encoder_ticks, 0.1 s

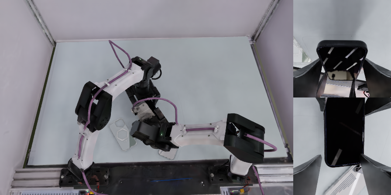R joints 72 101 60 -20 42 26, 206 17 73, 75 15 -64, 43 -85 31, 74. L joints -37 124 103 -71 -1 -63, 297 49 72, -2 3 -100, 44 -90 -3, 75. Camera -158 31 972, 48 1 -87, -1 -100 -2
2869,3194,2732,1823,2531,2348,74,1624,3462,3224,1235,2039,1337,75

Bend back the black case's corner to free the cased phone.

2861,3178,2724,1835,2519,2337,73,1624,3462,3224,1235,2039,1337,58
